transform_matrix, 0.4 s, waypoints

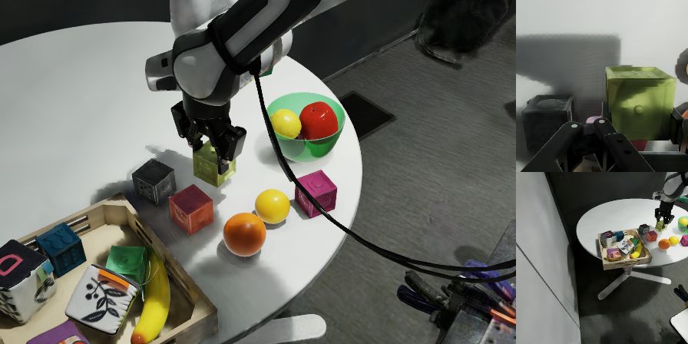R 656 -98 97, -1 0 -100, -100 2 1, 51. Camera 121 525 824, 42 -60 -68, -82 -57 0
matrix: -0.022 -1.000 -0.005 0.656 -1.000 0.022 0.004 -0.098 -0.004 0.005 -1.000 0.097; gripper: 0.051

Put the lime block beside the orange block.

matrix: -0.018 -1.000 -0.004 0.662 -0.999 0.019 -0.046 -0.096 0.046 0.004 -0.999 0.046; gripper: 0.012
